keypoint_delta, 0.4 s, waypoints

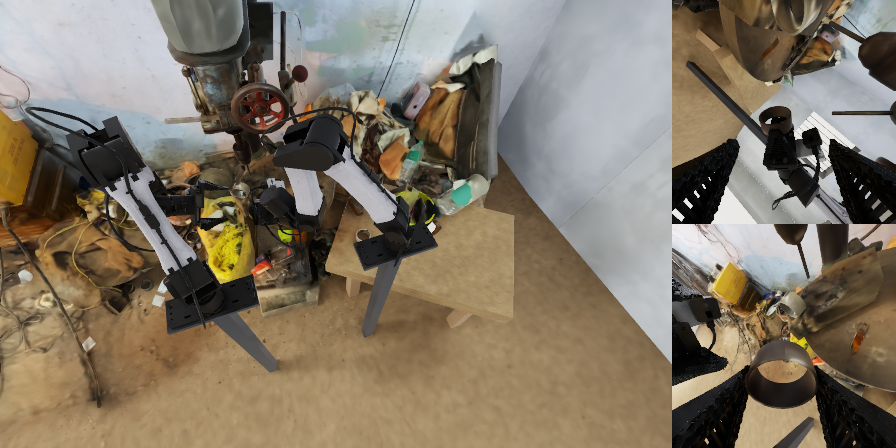R -230 817 576, -67 53 52, 74 49 46, 62. L -330 779 569, 83 43 36, 11 -75 66, 93. Camera 1240, 0 84 54, 100 0 0

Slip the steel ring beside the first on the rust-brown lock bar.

R484485500520496522456460487 L508490492502495501508495487
